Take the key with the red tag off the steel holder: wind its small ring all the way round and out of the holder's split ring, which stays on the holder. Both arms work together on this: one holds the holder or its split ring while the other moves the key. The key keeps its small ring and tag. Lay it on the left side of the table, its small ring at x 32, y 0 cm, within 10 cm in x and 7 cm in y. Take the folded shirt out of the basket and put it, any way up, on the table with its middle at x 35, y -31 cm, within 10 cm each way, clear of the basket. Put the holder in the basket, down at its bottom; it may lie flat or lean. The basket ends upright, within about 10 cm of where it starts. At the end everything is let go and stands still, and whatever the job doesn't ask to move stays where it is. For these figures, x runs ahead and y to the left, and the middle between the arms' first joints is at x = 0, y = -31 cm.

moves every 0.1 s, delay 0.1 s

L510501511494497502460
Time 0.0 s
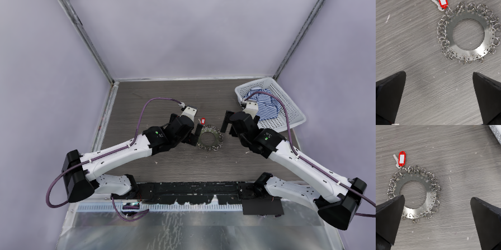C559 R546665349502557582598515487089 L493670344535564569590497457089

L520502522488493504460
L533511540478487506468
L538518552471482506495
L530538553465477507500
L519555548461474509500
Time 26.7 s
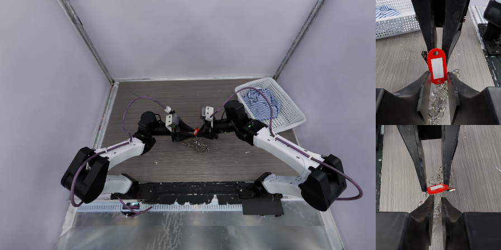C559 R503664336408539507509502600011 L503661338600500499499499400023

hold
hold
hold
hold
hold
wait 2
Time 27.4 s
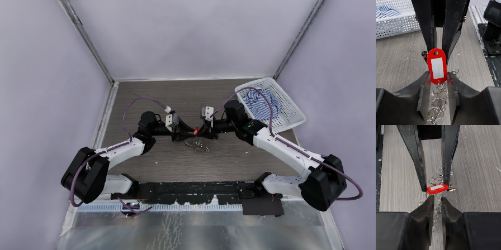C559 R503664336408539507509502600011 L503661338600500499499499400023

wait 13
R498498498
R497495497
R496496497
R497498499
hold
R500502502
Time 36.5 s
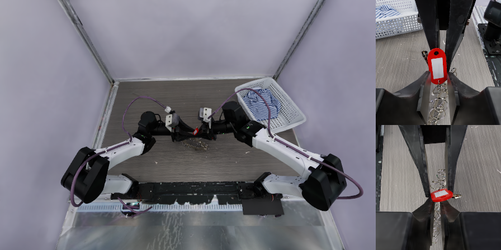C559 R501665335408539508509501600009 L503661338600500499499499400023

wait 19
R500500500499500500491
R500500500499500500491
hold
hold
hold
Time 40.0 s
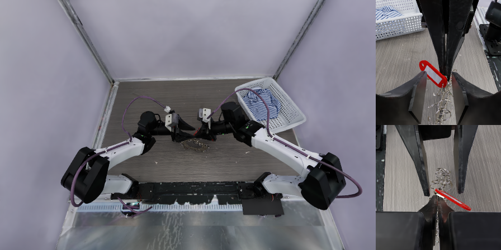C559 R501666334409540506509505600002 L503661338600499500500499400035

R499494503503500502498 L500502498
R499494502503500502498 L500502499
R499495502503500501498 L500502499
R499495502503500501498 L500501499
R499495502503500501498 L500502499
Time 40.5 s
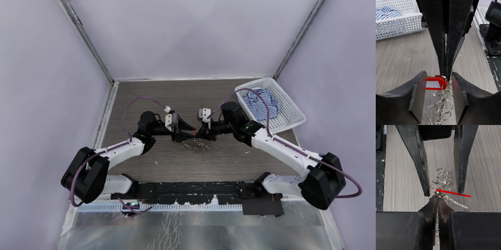C559 R501666334409540506509505600002 L503661338600499500500499400035

R499495503503500501498
R499495502503500501498
R500496502
R500496502
R500497502
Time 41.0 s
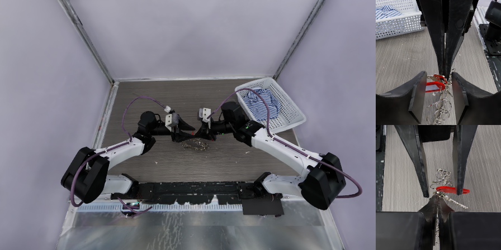C559 R500665335408540506508504600002 L503661338600499500500499400035

R500497501
R500498501
R500498501
R500498501
hold
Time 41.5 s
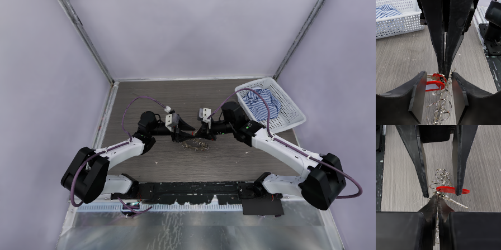C559 R500665335408539506508503600002 L503661338600500500500498400035

hold
hold
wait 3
L496500499
L492500499
L486500499
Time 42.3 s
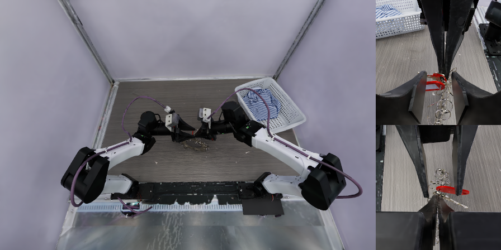C559 R500665335408539506508503600002 L503661338600500500500499400034

L481501499
L476503497499499501477
R500504500 L474504495498498502477
R501504500492503502498 L478505492497495505484
R501504501485505505498 L483505491496491507500
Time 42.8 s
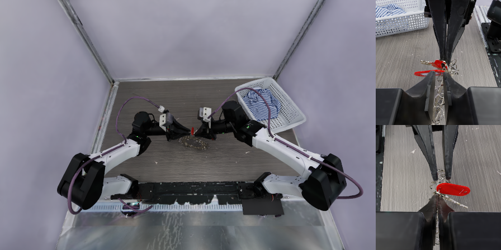C559 R500664335408538507508501600002 L496660339600500503503499400012

R501505500478506507499 L488507491495488509500
R501508498472506509498 L491511493494484511500
R501513494469505509499 L495516494492482512500
R501518491466505509498 L495519495491480514500
R500519491465505509499 L494519498491477514500
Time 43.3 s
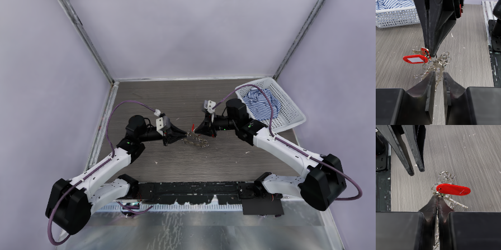C559 R501660338405530510517519597002 L493657334599507516516499401012

R500517491465505509499 L492517500492476515500
R500516492465504510499 L492512501493474515500
R500514493465504510499 L491508503494473514500
R500515493465504510499 L491502504495472513500
R501514493466505510499 L490500506495471512500
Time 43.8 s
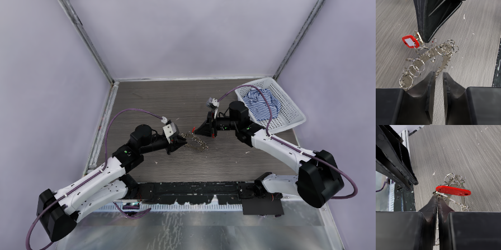C559 R501662338403521511520550584002 L493663329590525536538496407012

R501513493466505510499 L490499508495470511500
R501513493466505510499 L491499510495469510500
R501513494466505510499 L494499513495468507500
R502513494466505510499 L496501515494468505500
R502513494467505510499 L498500516495468503500
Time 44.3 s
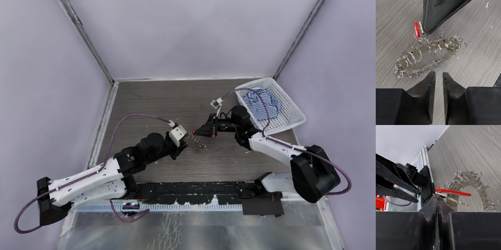C559 R500662338402512514518576563002 L493665327573540555561498421012

R503512495467506510499 L499497516495468502500
R502512496467506509499 L501494515496469500500
R503512498467507509499 L501493514497470499500
R503512500467508509499 L500494512497471499500
R503513500467509509499 L500496510497472500500
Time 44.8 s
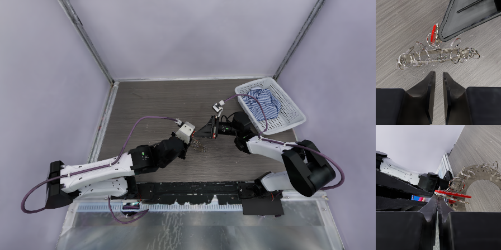C559 R501663337401504516510593536002 L494667329551550570582498442012

R503513500467509509499 L500496509497474500500
R503512500467510509499 L500497509498475500500
R503511501474508507499 L498498508498477500500
R502511500481505504499 L498497507499478501500
R501511499487503502499 L498497506499480501500
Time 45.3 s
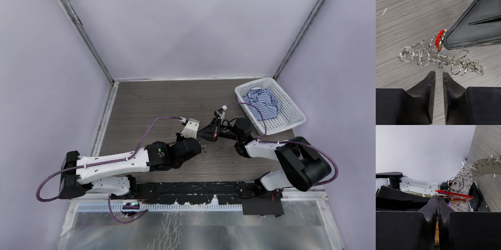C559 R502663338403500525501600508002 L496668330531555577593498464012

R501514498490502500499 L498497506499481501500
R501516497491502499499 L496498505500483501500
R501517497491501498499 L495498505501485501500
R500516497492501498499 L495497504502489501500
R500510499495501499499 L495495504503492500500
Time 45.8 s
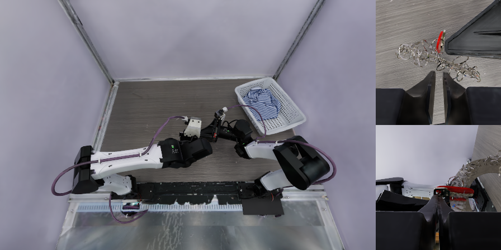C559 R502664338404500526500600501002 L497669331517559579598498481012

R500505499 L496494505503494500500
L497493505504495500500
L498493505504496500500
L499494505503497500500
L499497503
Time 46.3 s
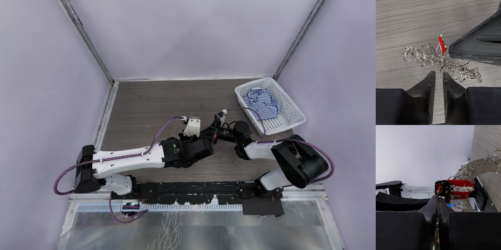C559 R502666338404502527501600497002 L496668331513559580599498485012

L500499502
hold
hold
hold
hold
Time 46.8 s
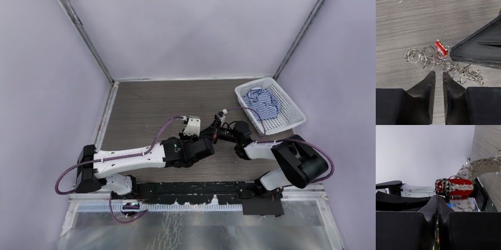C559 R502666338404501527501600497002 L496668332511557581599499487012

hold
hold
hold
hold
hold
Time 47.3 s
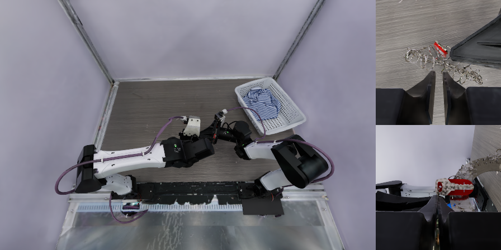C559 R502666338404501527501600497002 L496668332511557581599499487012

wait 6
L502499500
L504499501
L505499502
L505500503
L503501504
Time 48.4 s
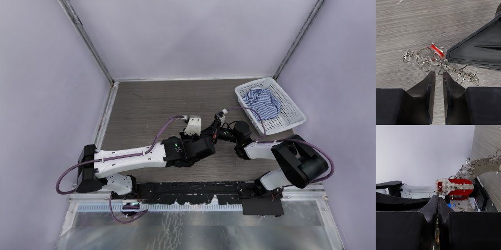C559 R502666338404501527501600497002 L497667332512557581599498487012

L502501506
L500502505
L501502504
L502501503
L502501502
